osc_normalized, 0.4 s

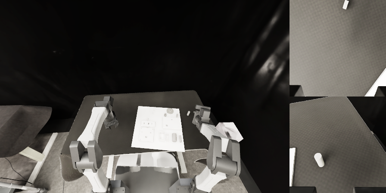R 436 -375 69, 76 -22 -61, -28 -96 0, 10. L 341 242 145, 18 8 -98, 43 -90 0, 32. Camera -58 20 865, 70 0 -72, -2 -100 -2

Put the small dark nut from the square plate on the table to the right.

[-0.001, -0.023, -0.096, -0.013, 0.004, -0.019, 1.00, 0.000, 0.000, 0.000, 0.000, 0.000, 0.000, 0.14]
